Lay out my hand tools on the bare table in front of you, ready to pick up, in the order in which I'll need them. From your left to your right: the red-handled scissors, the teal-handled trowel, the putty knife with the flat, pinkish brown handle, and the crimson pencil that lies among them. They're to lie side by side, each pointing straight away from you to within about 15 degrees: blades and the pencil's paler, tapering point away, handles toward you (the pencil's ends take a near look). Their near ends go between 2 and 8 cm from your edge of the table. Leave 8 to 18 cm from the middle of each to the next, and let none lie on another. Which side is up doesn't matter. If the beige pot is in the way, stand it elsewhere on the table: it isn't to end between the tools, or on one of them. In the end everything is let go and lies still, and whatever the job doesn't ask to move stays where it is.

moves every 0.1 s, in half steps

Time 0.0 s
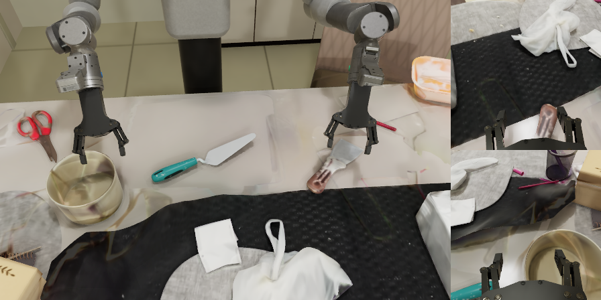C551 R435655370521558421403504477072e398644493 L566660379481560423403497522072e567644504

R495502505502500500491 L504502503501502496460
R488504508502498502491 L505502505503504494460
R461514528509494508494 L517508521507518481469
R437522548516492511500 L528514535514528468488
R407530567522488516500e394434540 L546522549518540456500
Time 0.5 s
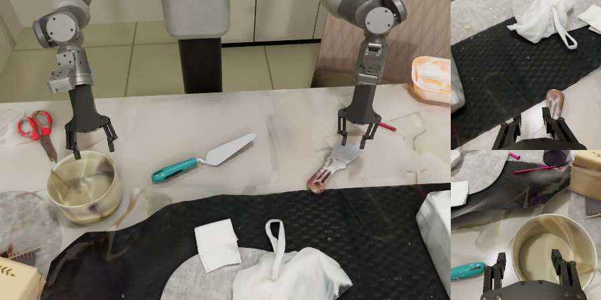C551 R429657375521564426404502474064e392641496 L569661382480566428406508533031e576638506

R395536577524484516500e372404549 L551526558520548453500
R380540583525484521500 L560528563523554451500
R384542585527484519500 L558528563524558453500
R383544587527482519500 L562526562524558457500
R383544587528480517500e429360536 L560526563525560462500
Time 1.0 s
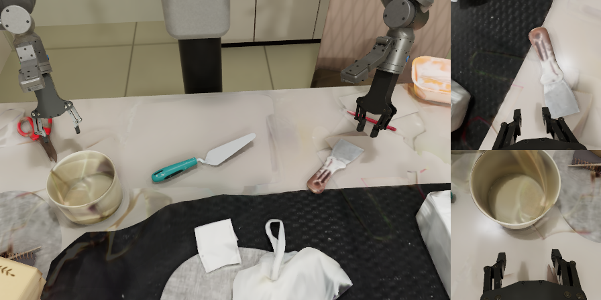C551 R400667397523582447410497456064e364612509 L583667399480587455448530580030e600609508

R381546589530480515500e447370525 L560526563524562468500
R383546591530480515500 L560524563523564472500
R395542581526484513500 L560524561524566476500e526414476
R406536573523486510500 L558522561524566478500e522414467
R439532546515490507500 L562522564525568482500
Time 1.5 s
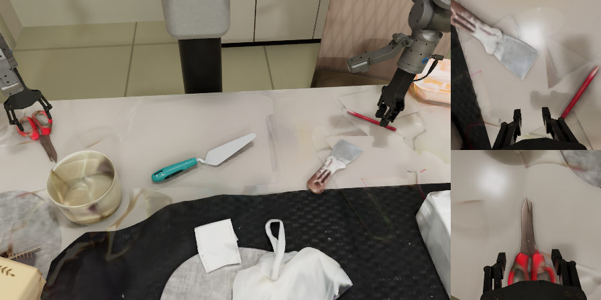C551 R376677416521593469419499442064e357591512 L596673414483597485511517598030e607588502

R465530524510494504500 L558524565526568488500
R493528505 L557522557524560492500
R500528498 L550520551521554496500
R505516495 L534522536514534498500
R501504496 L518526523509518497500
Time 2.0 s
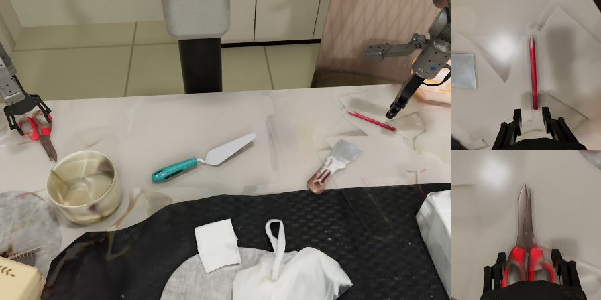C551 R374682418520594473420500440064e356589510 L607678425485599507554502584030e608573491

L505528515506508499500
L498528510
L501518506
L502506502
hold
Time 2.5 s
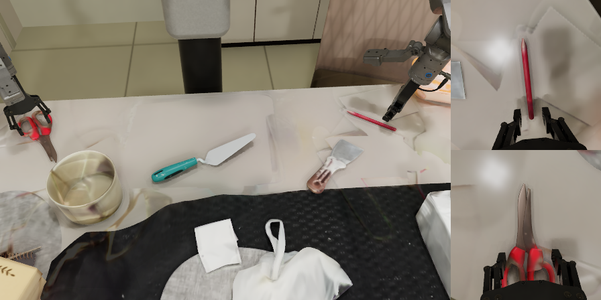C551 R374682418520594473420500440064e356589510 L607682427485598510556500583030e607571487

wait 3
L496500501
L491500507
L475500516500498500500
L464502522500496500500
L465500516
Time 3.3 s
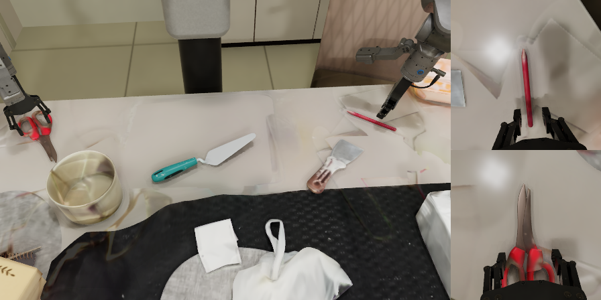C551 R374682418520594473420500440064e356589510 L603682430486599510554499584030e608575493

L474498508497498504500
L487500502
L494500499
hold
hold
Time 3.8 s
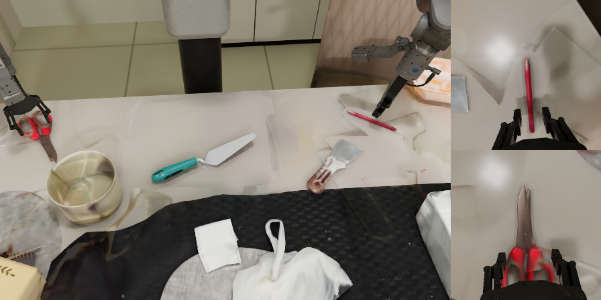C551 R374682418520594473420500440064e356589510 L601682431485598509553500585030e608580496

hold
hold
L498506500500500500492
L496510499500500500492
L499514506502500498494
L501516508
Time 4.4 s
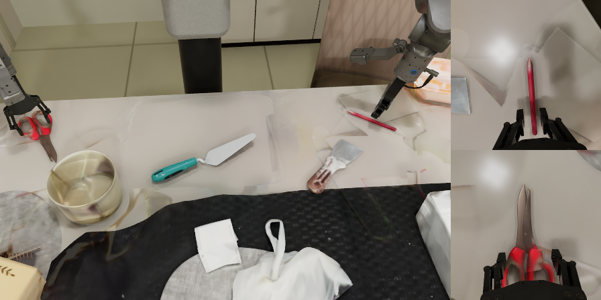C551 R374682418520594473420500440064e356589510 L600684430485599509554501584023e608577494

L501516506
L501516506
L501516506
L501514506
L501514506
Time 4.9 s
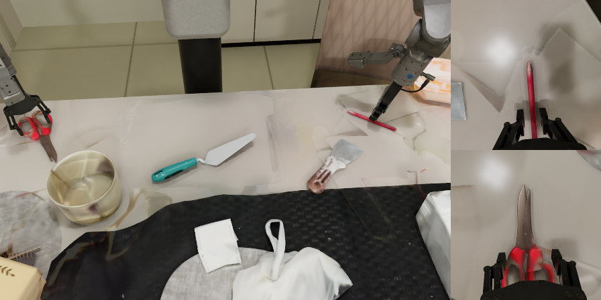C551 R374682418520594473420500440064e356589510 L599687431485598509554500584022e608574491

L499514504
L499514504
L502514502
L502516502
L500516502
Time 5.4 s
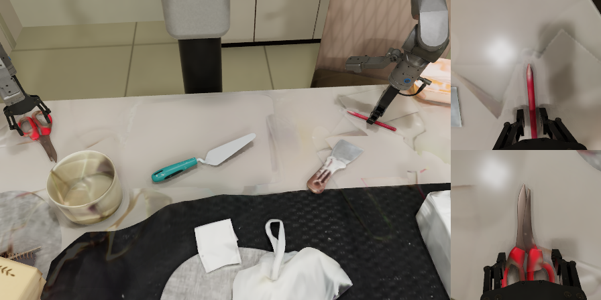C551 R374682418520594473420500440064e356589510 L599691431485598509554500584022e608573487

L499514504
L502512502
L502514500
L500500500
L500500500
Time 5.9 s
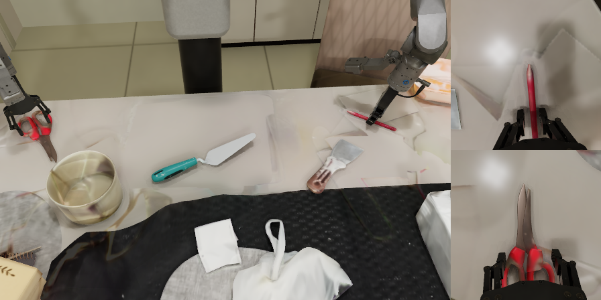C551 R374682418520594473420500440064e356589510 L599691431486598509554500584021e607572485

L498506502
L501502504
hold
hold
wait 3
L502504500500502500495
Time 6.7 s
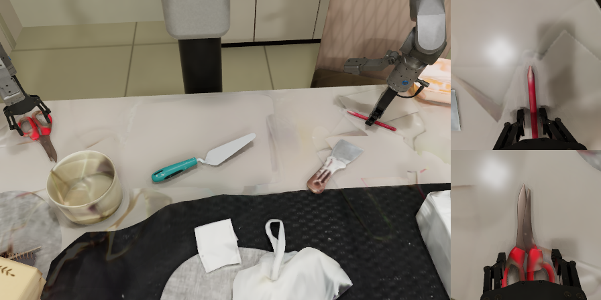C551 R374682418520594473420500440064e356589510 L599692431485598509554500584021e607572485

L502506500500502500495
L502504500500500500490
L500502498500500500491
L500502500500500500493
L500500498500500500495
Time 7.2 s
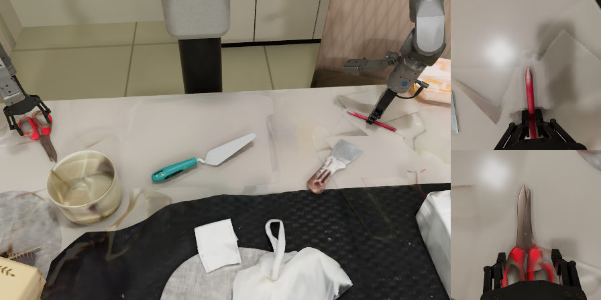C551 R374682418520594473420500440064e356589510 L599693432486598510554500584009e607572484

L500500498500500500495
L500500498500500500495
L500500498500500500495
L500500498500500500505
hold
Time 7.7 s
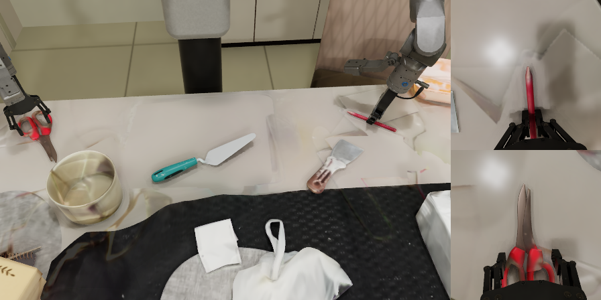C551 R374682418520594473420500440064e356589510 L599693431486598510554500584009e607572485

hold
L500490500
L500480500
L496452501
L494428499
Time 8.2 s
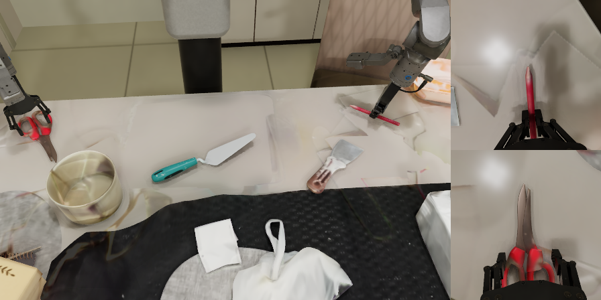C551 R374682418520594473420500440064e356589510 L600686433487598512554497584009e608575491

L468434488494490511500
L445448480491480517500
L409472484492466525500
L384488488493456529500e492526535
L366500499500452533500e496506524
